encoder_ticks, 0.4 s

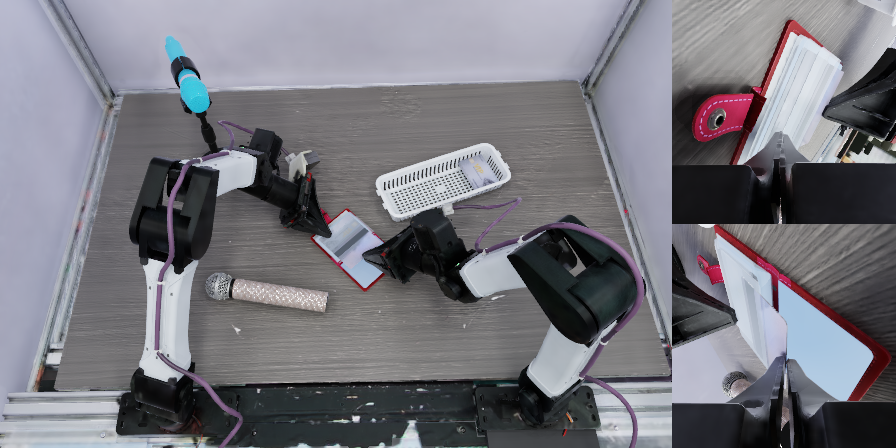R joints 34 100 31 29 -7 84, 289 -38 24, 56 54 -63, -46 -43 -78, 2. L joints -17 130 85 -33 53 -16, 349 52 22, -12 -80 -58, -6 -58 81, 0. Camera -166 14 960, 49 2 -87, -1 -100 -2
2434,3181,2397,2381,1970,3006,2,1855,3531,3013,1675,2651,1869,0

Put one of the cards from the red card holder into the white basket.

2436,3187,2402,2383,1975,3011,0,1852,3530,3011,1671,2630,1868,0
